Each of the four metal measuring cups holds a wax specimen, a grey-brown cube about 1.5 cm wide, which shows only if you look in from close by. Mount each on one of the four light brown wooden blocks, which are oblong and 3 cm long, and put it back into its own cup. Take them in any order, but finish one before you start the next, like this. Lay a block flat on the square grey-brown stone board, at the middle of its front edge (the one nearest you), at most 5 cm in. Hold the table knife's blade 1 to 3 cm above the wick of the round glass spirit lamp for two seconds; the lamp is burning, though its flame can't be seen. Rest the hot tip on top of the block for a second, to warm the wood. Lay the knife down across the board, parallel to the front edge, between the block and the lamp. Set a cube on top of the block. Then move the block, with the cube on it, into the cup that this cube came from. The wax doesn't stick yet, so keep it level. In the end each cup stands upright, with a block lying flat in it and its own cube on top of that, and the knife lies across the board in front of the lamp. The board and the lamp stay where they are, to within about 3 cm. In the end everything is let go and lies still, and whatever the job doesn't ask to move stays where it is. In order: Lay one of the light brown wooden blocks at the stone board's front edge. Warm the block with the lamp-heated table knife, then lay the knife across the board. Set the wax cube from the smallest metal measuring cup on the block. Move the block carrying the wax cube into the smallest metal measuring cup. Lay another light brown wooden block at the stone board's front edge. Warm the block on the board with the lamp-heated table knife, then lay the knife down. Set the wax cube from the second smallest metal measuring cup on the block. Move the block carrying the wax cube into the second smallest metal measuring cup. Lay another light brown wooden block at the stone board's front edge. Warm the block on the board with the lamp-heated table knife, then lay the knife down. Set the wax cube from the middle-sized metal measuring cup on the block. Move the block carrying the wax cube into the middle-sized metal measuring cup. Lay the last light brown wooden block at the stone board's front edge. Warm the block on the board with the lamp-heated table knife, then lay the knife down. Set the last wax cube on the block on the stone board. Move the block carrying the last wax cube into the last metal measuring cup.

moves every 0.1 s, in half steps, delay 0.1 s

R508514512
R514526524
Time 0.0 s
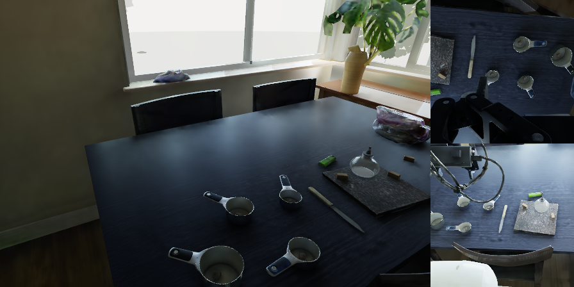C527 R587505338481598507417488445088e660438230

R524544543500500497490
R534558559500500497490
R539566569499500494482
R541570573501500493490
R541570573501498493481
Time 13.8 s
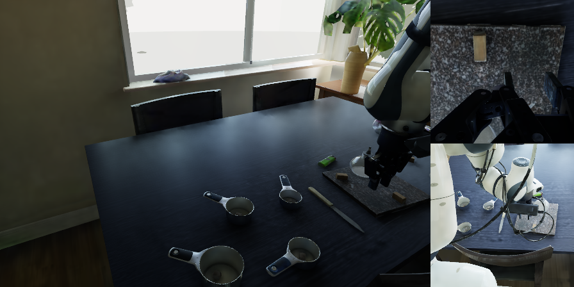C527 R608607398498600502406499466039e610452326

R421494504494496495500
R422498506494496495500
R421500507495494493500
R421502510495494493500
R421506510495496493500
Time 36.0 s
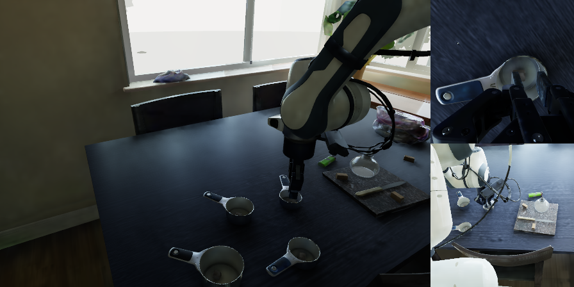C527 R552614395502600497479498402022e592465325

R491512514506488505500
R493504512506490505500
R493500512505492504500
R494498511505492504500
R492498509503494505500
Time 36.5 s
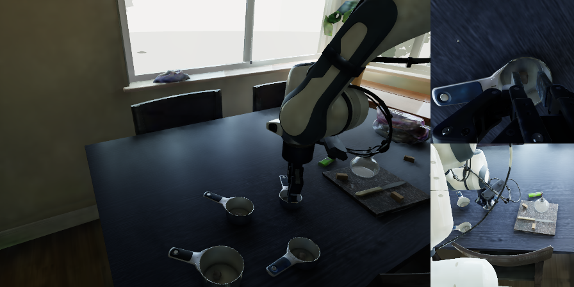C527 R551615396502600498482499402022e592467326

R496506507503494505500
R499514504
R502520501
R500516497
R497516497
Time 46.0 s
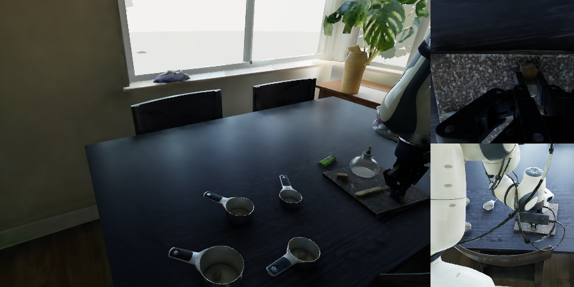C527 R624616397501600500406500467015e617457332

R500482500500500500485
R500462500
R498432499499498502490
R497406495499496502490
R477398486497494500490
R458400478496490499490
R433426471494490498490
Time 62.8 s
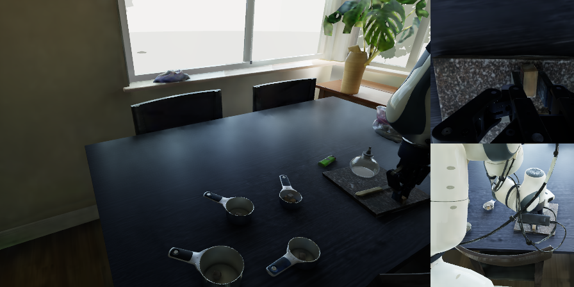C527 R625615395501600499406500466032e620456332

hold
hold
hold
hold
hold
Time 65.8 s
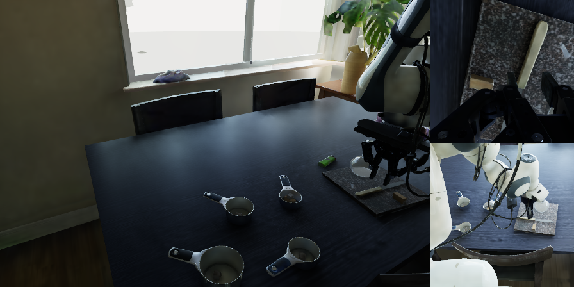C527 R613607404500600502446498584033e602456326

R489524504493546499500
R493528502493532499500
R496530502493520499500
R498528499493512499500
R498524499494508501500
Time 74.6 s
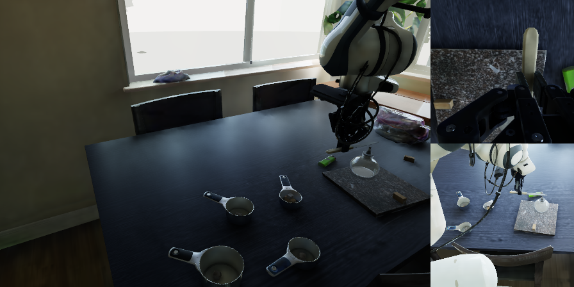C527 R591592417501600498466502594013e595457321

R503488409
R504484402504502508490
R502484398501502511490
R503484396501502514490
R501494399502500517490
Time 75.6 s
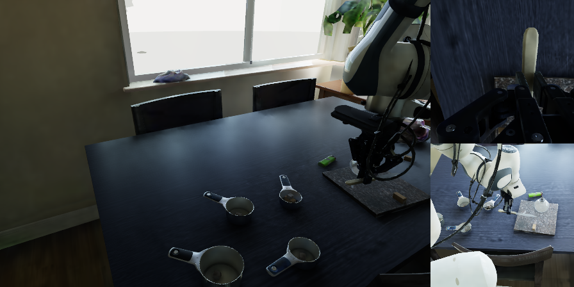C527 R593599387493600494466504594013e598447313

R499530486505500509490
R496534492505500509490
R501534496506500508490
R503532500506502505490
R502528504505502504490
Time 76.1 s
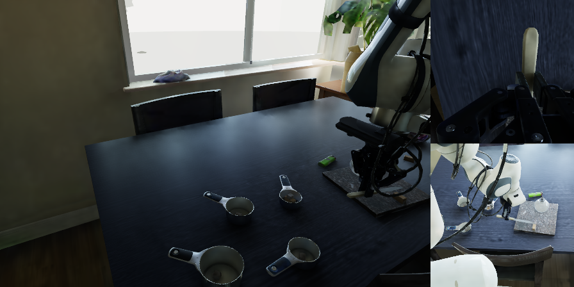C527 R593604383489599493466503594013e599449316

R501524506506502502490
R497522510507500504490
R495522512507500504490
R497520513507500504490
R498514514506502502490
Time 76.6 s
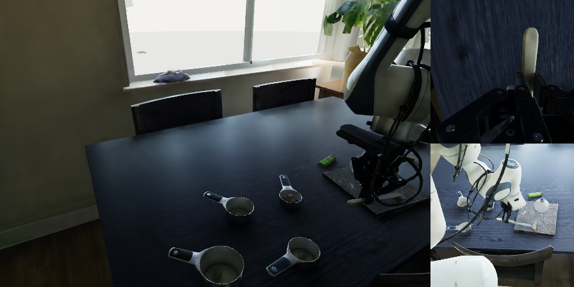C527 R593608382489599492466503594013e599451318

R498510514506502502490
R497506513506502502490
R497504513506502502490
R497502513506502502490
R497502510506502502490
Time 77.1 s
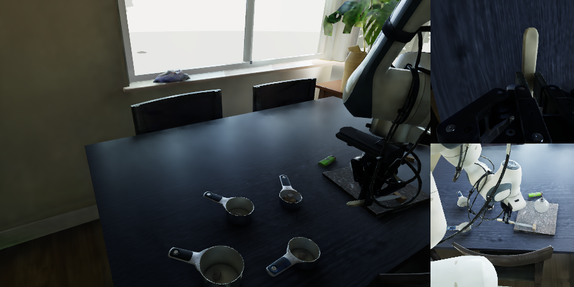C527 R593609383489599493466503594013e599452319

R498504509506502502490
R501504506
R500504503
hold
R501504498
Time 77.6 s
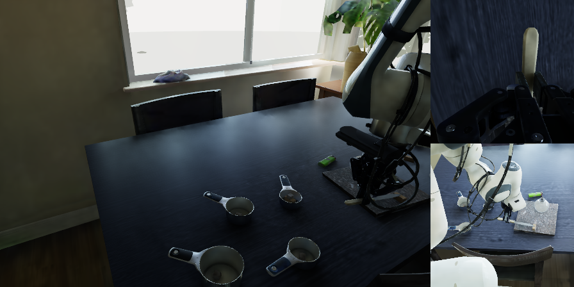C527 R593609384488599496467500594013e599452320

R501504498
R501504498
R501506498
R501504498
R501504498
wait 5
R506486508500500497490
R513474516502500494490
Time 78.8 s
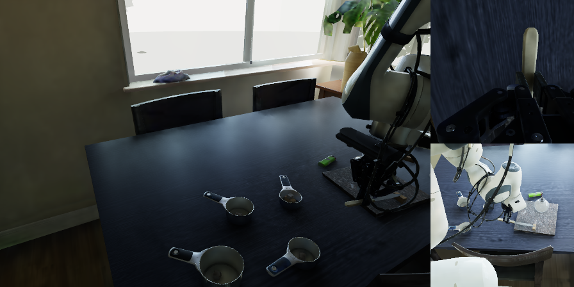C527 R593610384488599496467500594013e599452320

R533478538503500490490
R551482555503500487490
R560490565503500484490
R562498570502500486490
R543502549499500489490
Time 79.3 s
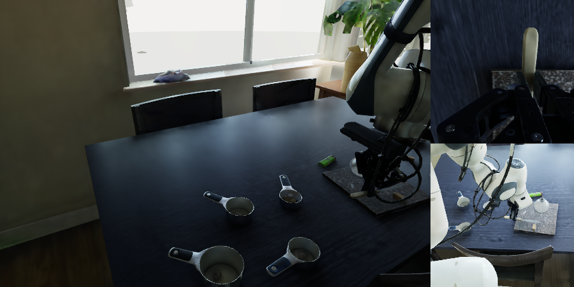C527 R602608393493600500466498594013e600454322

R538506545496500492490
R534508541497500495490
R534506541
R527502533
R521506525
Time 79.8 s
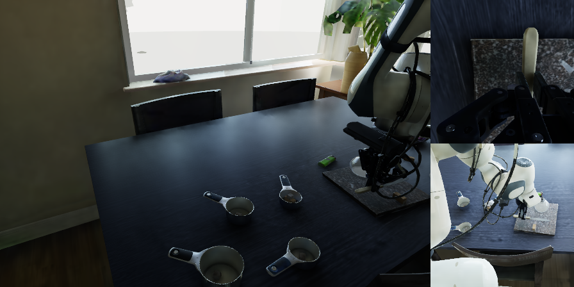C527 R608611400496600501467498594013e599458326

R513508519496496499490
R510510513496496499490
R507510511496496499490
R502510510
R498504509
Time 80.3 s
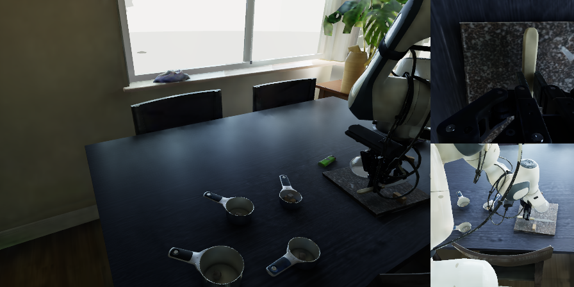C527 R611614403497600500468499595013e600462329

R496498507
R496492505
R495490503
R494488501
R494494501
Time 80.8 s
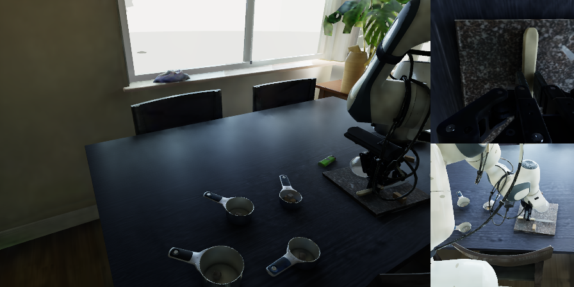C527 R611616404497600500467499594013e600463330

R498500499
R501502498
R501506498
R501506498498500499517
R501504498498500499517
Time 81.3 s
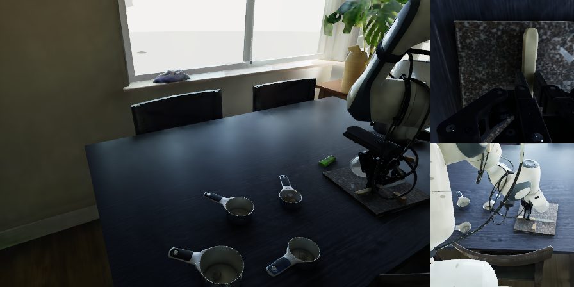C527 R611616404497600499467500594013e600463330

R501504498498500499517
R500502497498500499509
hold
hold
hold
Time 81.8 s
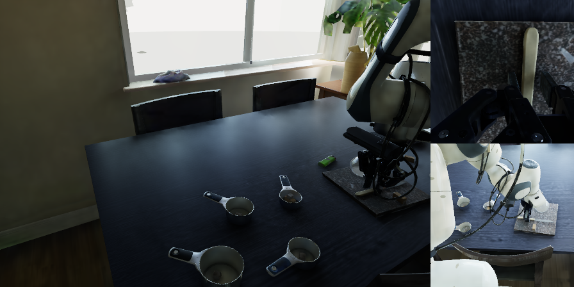C527 R611616404497600499466500594030e600463330

R501480496
R502460491
R499430489500494500500
R496404486500488500500
R476400470500480500493
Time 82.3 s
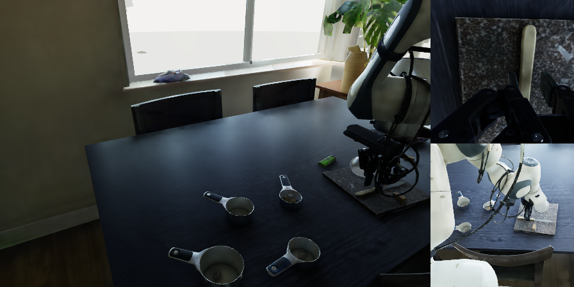C527 R611611405498600498463501593030e601461328

R456406456500474500493
R438432433500470500495
R430456421500466500500
R429474413500464500500
R433484415503464500500
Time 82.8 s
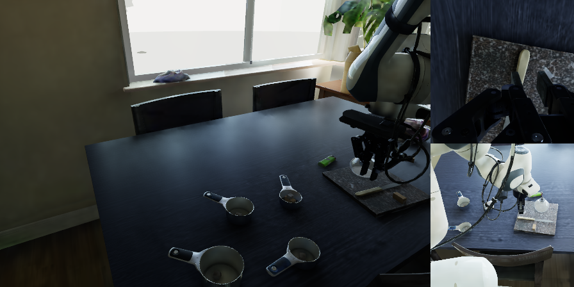C527 R600601398498600497447502585024e600452320

R434486419504464501500
R435486422506464499500
R433484424506464499500
R432482425507462501500
R431482427507462501500
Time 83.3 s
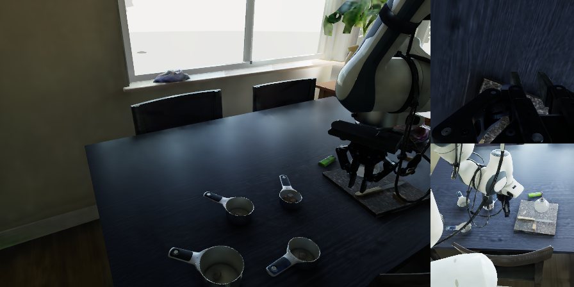C527 R586602385499600496430502571024e596449313

R434482427507462501500
R435482428507464501500
R435484428507464501500
R435484428507464501500
R434484429506462502500
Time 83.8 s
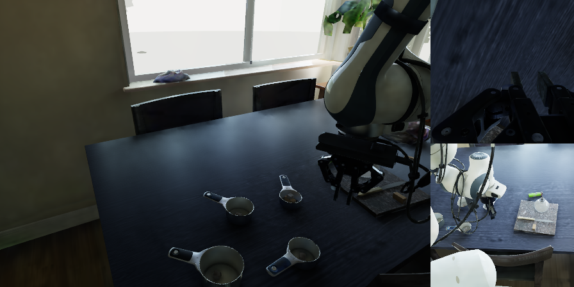C527 R572601373500600496416502554024e593446307

R434484429506462502500
R435484431506462502500
R437484432506464502500
R440486435506464502500
R458486450506474502500
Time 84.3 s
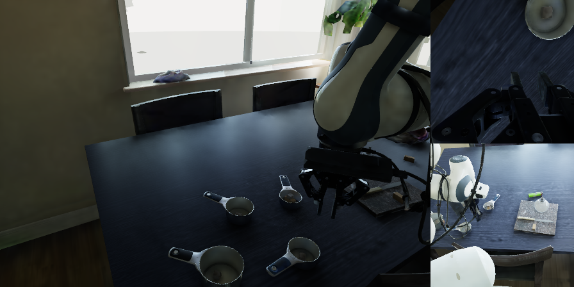C527 R558601361501600496406502534024e591445302

R465488458507476504500
R471490463507478504500
R473492464506480502500
R476492467506482502500
R484492476506486502500
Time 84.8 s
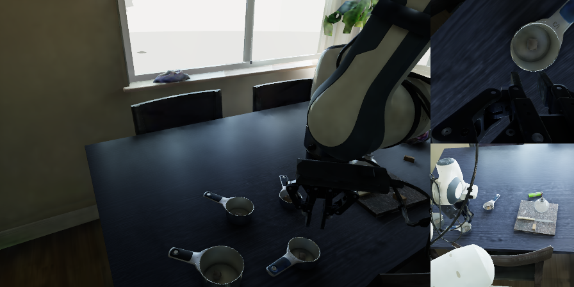C527 R551601355501600497403502524024e589445299

R488496480506488502500
R493498484506488502500
R493502486506488502500
R493504486506488502500
R492508485506490502500
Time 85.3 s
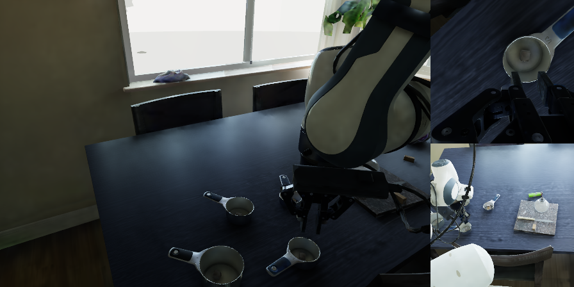C527 R548602352501600497402502518024e588445298

R492510485506490502500
R496508489506492502500
R499506494506492502500
R503504497506494502500
R503502500506496502500
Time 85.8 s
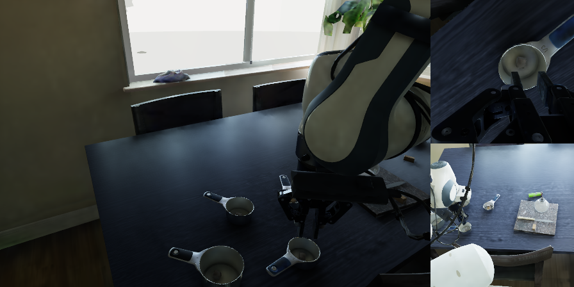C527 R546603350501600497401501514024e587445298

R503500500504496501500
R501500498504496501500
R503500497
R503500497
hold
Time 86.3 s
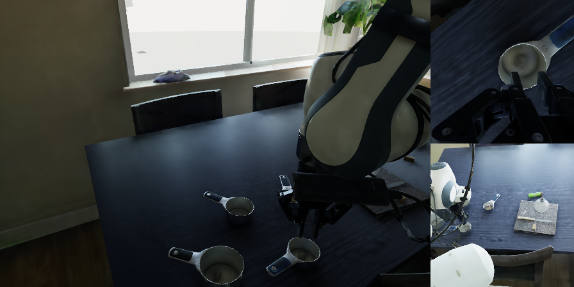C527 R546603350500600499401500513024e587446298

hold
hold
R502496501
hold
hold
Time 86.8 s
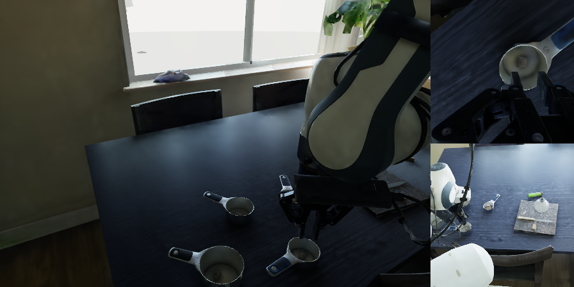C527 R547603350500600500401501512024e587446297

hold
hold
R497512500500508500500
R495524503500514500500
R493544505500522500500
R492560506500528500500
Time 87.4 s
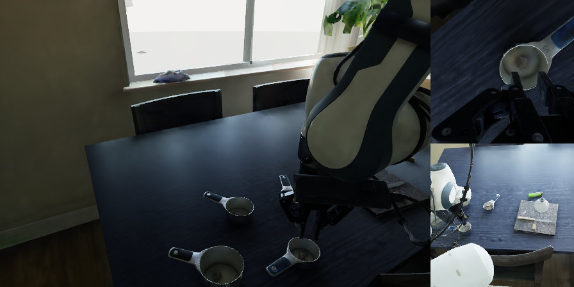C527 R547604350500600499401500516024e586447297

R489560507500526500500
R489560504500520500500
R489556504500514500500
R489546504500510503500
R488534505500508503500
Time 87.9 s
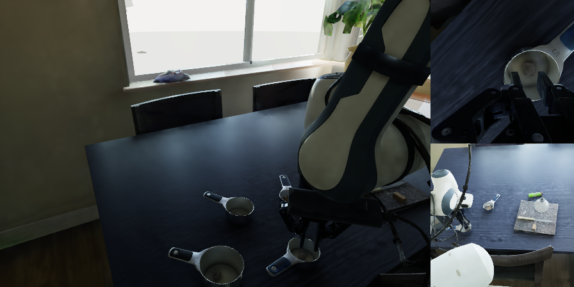C527 R548612350501600500403501525024e582451299

R488524505499506502500
R486516507
R485514506
R486512504
R490514502
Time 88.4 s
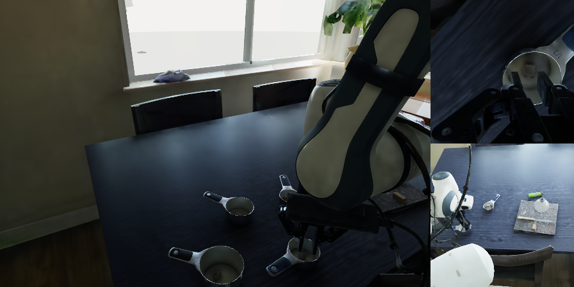C527 R547613350501600501403501526024e580453301

R492520501
R494524501
R496524502
R497518503
R497514503
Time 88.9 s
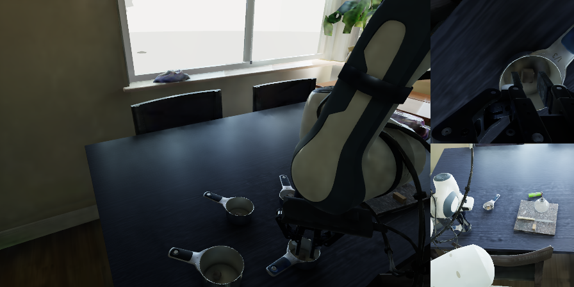C527 R547616350501600499404501528024e580455302

R497512503
R496512502
R497510500
R497508500502500501477
R499504502502500501477
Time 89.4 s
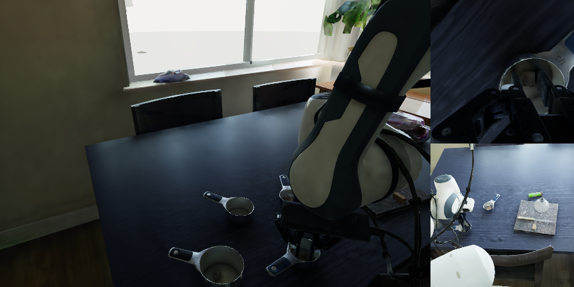C527 R547619350501600499404501528022e579457304

R497502503502500501480
R497500503502500501489
R497500503502500501489
R499500502502500501489
R503482497
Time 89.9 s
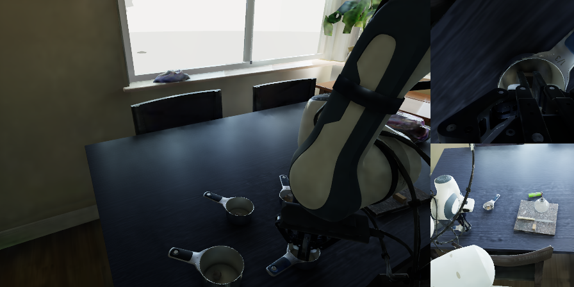C527 R546619350501600500404501528012e579457304

R506462492
R509434492500496500490
R510408491500494500490
R517390496498488499490
R524384496497482497490
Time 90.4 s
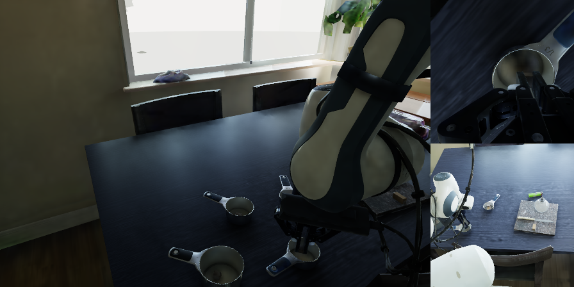C527 R545614352499600502404498527012e581454302

R550402505495480496490
R574424512495480496490
R592450517494478495490
R601470522494478495490
R603480526494476495490
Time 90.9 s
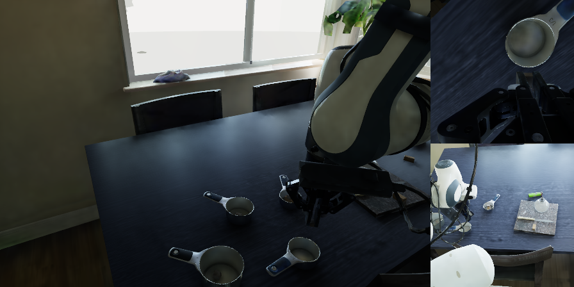C527 R554601358498600502402498518012e590444300

R599482528495476496490
R596482528495476496490
R591482529497476497490
R589482527496476499490
R588482529496476499490
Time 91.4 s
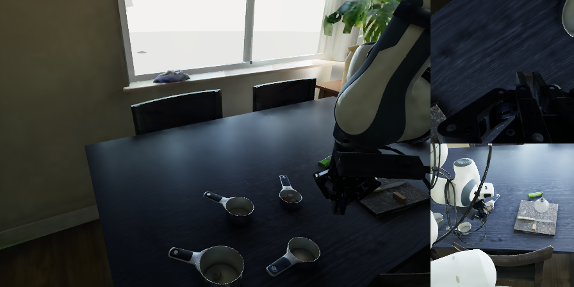C527 R571601367500600501400500507012e597443306

R586482528497476500490
R585484526497476500490
R582484526497476500490
R582484526498476499490
R582484529498476499490
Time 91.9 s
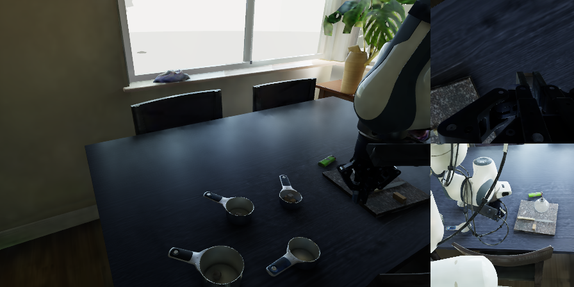C527 R587601376500600501400500496012e603443311

R580484532497476500490
R578484534497476500490
R579484537497476500490
R577486535497476500490
R577488535496476499490
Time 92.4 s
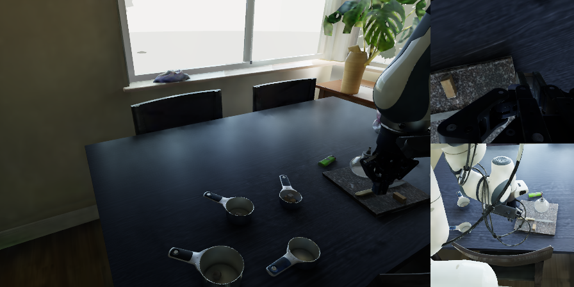C527 R603600384500600502401500486012e611443316

R577492535496476499490
R573494534496476499490
R553498523493480499490
R544502519493482499490
R537502518493484499490
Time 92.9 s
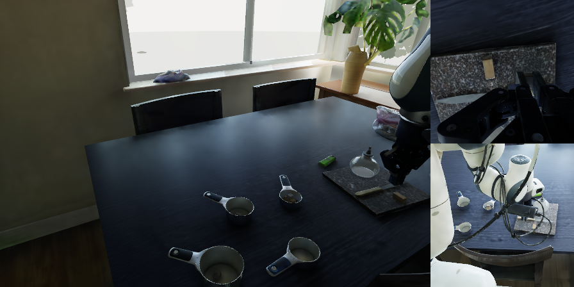C527 R616599391500600502403500476012e617444319

R536504517494484498490
R533502514494486498490
R525502508494488498490
R520504504493488499490
R516504503493488499490
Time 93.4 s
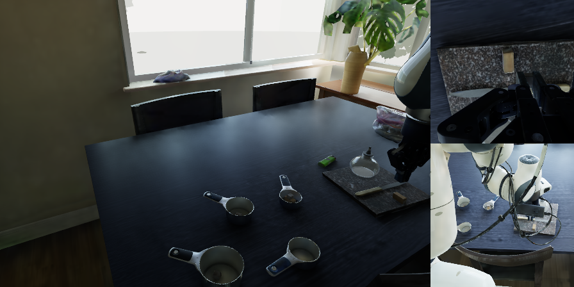C527 R621600394500600502404500472012e619445322

R516506503493490499490
R519506503496490499490
R519508503496490499490
R519506503496490499490
R513504503496490499490
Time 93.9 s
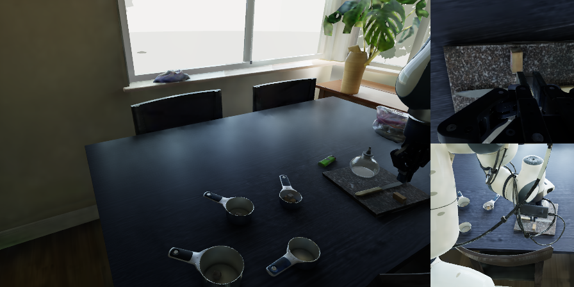C527 R624601395499600502405500470012e621446323

R507502501496492499490
R504500498496492499490
R503498497496492499490
R504498495496492499490
R504498495496494499490
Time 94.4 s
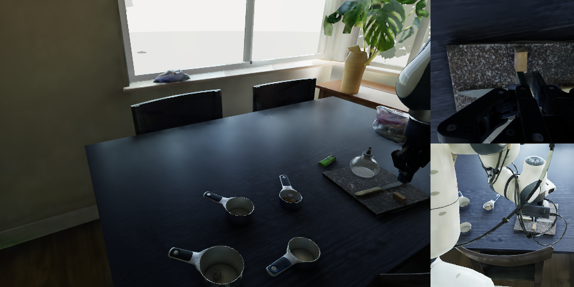C527 R624601396499600502405500468012e621447324

R504498495496496499490
R501498496
R501498496
R500498497
hold
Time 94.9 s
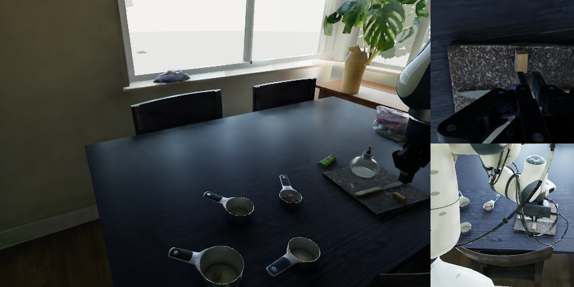C527 R625602396500600500406500466012e621447324

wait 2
R502514501
R502532504
R502548501
R500558503
R499554504
R500540510
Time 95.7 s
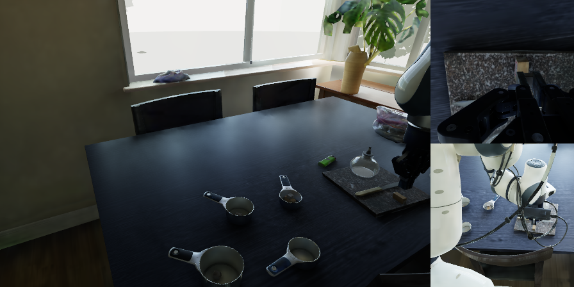C527 R625607394500600497406499466012e621449327

R498524512
R497512513507500501490
R497506513507500501490
R497506510507500501490
R497506510
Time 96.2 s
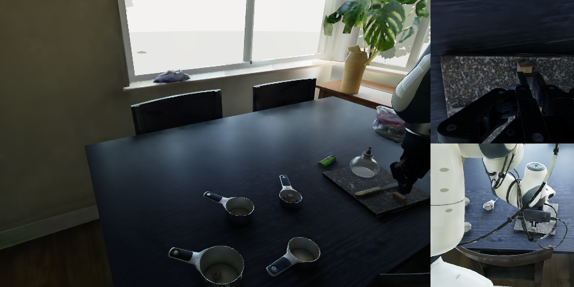C527 R625609395500600498406500466012e621452329

R498512506
R499516502
R500516500
R500514500
R499508502500502500517
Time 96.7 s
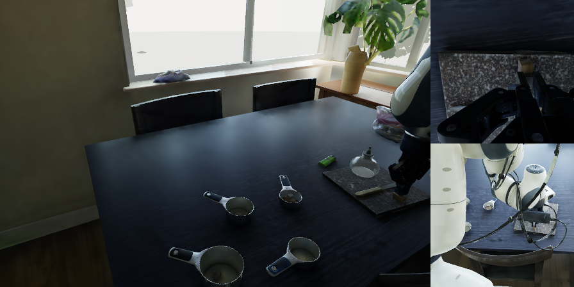C527 R625611395500600500406500466012e621453330

R497504503500502500517
R499502504500502500517
R497502503500502500508
R499508502
R499514502
